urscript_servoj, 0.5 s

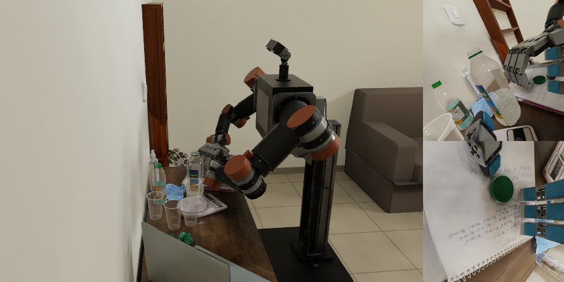R joints 135 -60 -8 85 -111 -33 -26, 321 -134 38, 11 5 -99, -90 -42 -12, 56, tips -101 -59 140, -110 -127 142, -85 -146 139, -58 -162 136. L joints -140 -74 -12 81 -109 -55 -15, 335 56 133, 86 -49 -9, -50 -87 0, 123, tips -103 42 146, -145 187 137, -116 204 136, -83 215 136. Camera 523 1775 936, -10 -93 -34, -99 11 0
servoj([2.3551, -1.0431, -0.1465, 1.4756, -1.9291, -0.5694, -0.4481]) # right
rq_move(155) # right
set_thumb([-0.101, -0.059, 0.140]) # right
set_index([-0.110, -0.127, 0.142]) # right
set_middle([-0.085, -0.146, 0.139]) # right
set_ring([-0.058, -0.162, 0.136]) # right
servoj([-2.4466, -1.2922, -0.2082, 1.4092, -1.9048, -0.9601, -0.2642]) # left
rq_move(38) # left
set_thumb([-0.103, 0.042, 0.146]) # left
set_index([-0.145, 0.187, 0.137]) # left
set_middle([-0.116, 0.204, 0.136]) # left
set_ring([-0.083, 0.215, 0.136]) # left

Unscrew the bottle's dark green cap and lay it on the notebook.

servoj([2.3512, -1.0096, -0.0903, 1.5688, -1.8724, -0.4964, -0.5255]) # right
rq_move(137) # right
set_thumb([-0.101, -0.058, 0.141]) # right
set_index([-0.112, -0.130, 0.143]) # right
set_middle([-0.087, -0.149, 0.140]) # right
set_ring([-0.060, -0.165, 0.137]) # right
rq_move(29) # left
set_index([-0.145, 0.186, 0.137]) # left
set_middle([-0.115, 0.203, 0.136]) # left
set_ring([-0.083, 0.214, 0.136]) # left
